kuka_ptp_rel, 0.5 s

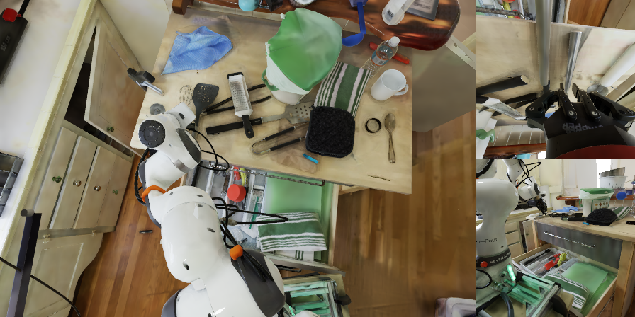R joints 38 33 -18 -101 -8 156 44, 712 274 29, 44 -2 -90, 20 98 7, 28. Camera 342 88 914, 23 -2 -97, -9 -100 0

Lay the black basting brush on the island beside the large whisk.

PTP_REL {A1 4.04, A2 -10.91, A3 -0.88, A4 -7.58, A5 -1.58, A6 -4.90, A7 2.61}
GRIP(41.4)
